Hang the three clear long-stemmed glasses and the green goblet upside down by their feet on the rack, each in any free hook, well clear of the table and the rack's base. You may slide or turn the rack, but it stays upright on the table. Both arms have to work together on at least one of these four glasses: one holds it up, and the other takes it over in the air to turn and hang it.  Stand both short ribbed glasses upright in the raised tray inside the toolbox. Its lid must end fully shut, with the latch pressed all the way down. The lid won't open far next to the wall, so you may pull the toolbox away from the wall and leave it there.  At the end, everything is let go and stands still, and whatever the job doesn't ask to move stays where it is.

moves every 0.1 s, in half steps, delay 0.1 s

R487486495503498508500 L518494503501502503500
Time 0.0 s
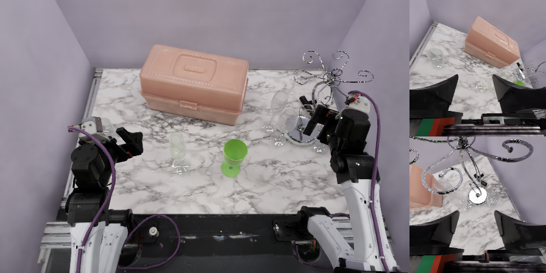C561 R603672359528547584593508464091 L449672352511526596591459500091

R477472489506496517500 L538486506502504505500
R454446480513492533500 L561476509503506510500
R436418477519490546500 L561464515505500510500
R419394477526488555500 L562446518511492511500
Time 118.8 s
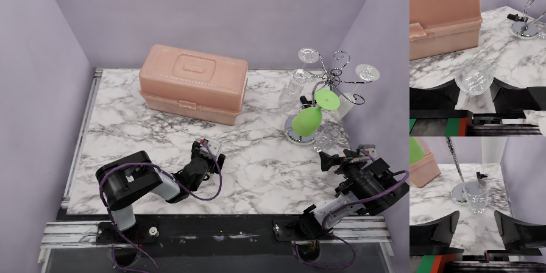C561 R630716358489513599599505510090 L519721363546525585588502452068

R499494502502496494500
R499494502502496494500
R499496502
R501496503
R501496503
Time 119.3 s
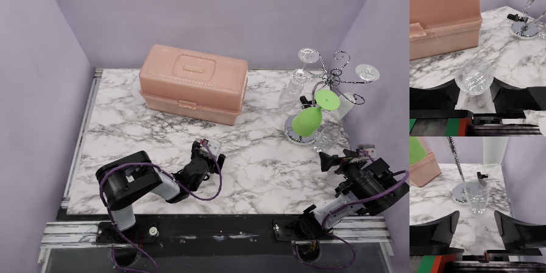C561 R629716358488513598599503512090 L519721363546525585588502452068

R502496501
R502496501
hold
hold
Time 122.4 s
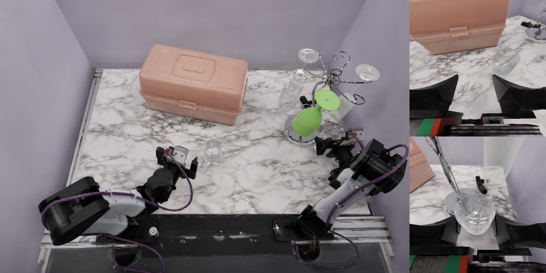C561 R628719376489513599599502511068 L490713359536516592593506463091

R498500499500500500460 L489482577514504497500
L506470584516504491488
L518452595521502489488
L524446598522502487491
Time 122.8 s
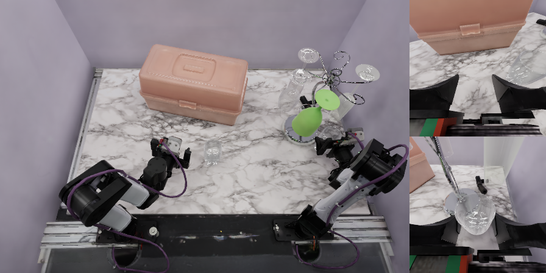C561 R628719376489513599599502511068 L484717370531517594594507468084

L524450593520500488500
L521456583517498489500
L523464572514498491500
L520470559512500492500
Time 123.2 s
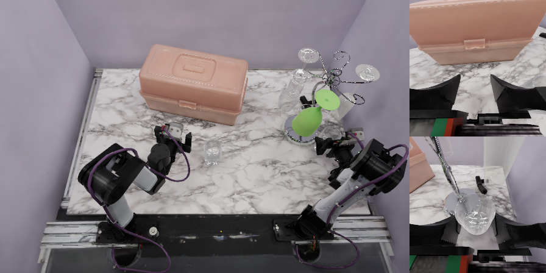C561 R628719376489513599599502511068 L486713384528510595596505471079

L515474549509500493500
L512474541509500495500
L511474537509500495500
L513478533507500494500
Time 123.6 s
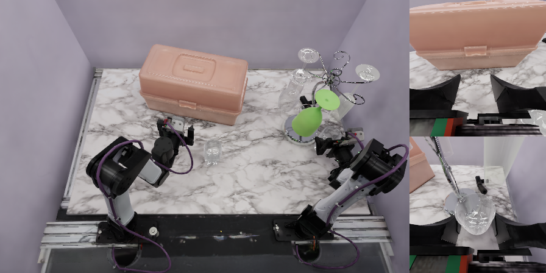C561 R628719376489513599599502511068 L488712390527507596596504473079

L511480532506500496500
L509480532506500496500
L507480531506498496500
L506484528504498495500
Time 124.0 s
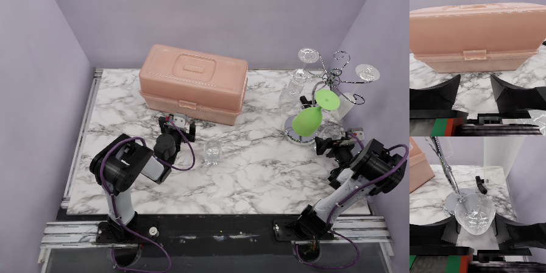C561 R628719376489513599599502511068 L489711393526506596596503474079

L506486522
L504486517
L503486514
L501486513
